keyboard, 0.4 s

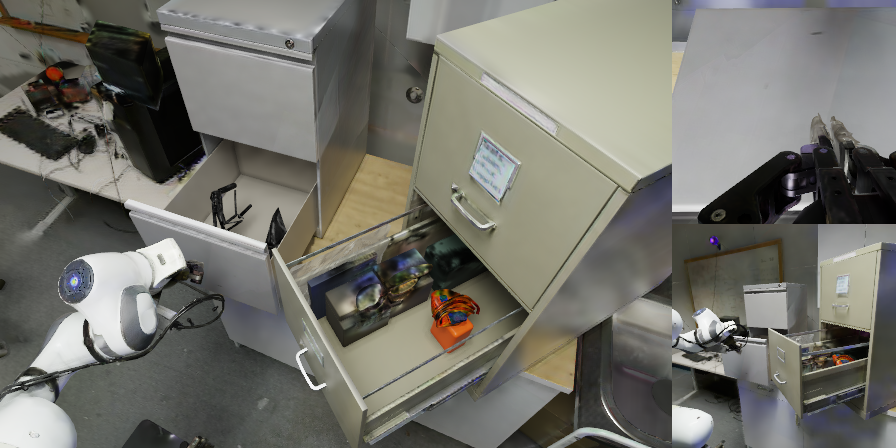R -329 837 571, 23 76 61, -94 0 35, 0. Camera 1113, 0 77 64, 100 0 0

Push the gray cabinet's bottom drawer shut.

> r1 s1
